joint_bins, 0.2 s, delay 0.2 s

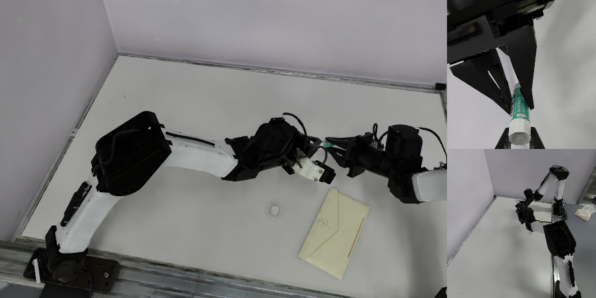R joints 20 101 40 37 -32 102, 382 -160 126, 54 77 -35, 53 1 85, 18. L joints -57 129 86 22 -6 82, 363 -121 139, 60 -72 -35, -29 21 -93, 18. Camera -215 9 863, 59 10 -80, 16 -99 0

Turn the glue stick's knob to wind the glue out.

128 128 128 128 128 128 0 129 128 129 126 130 125 38
